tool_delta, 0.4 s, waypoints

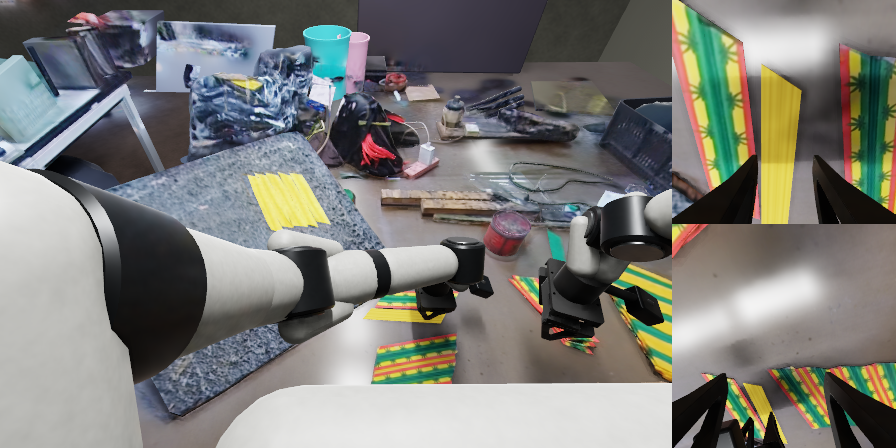R 356 513 280, 1 100 0, -35 0 -94, 63. L 193 638 371, 1 100 0, -2 0 -100, 35. Base. Camera 684, 0 71 70, 100 0 0

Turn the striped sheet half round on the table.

R500500500500500500501 L382523422501501501501 B500500500
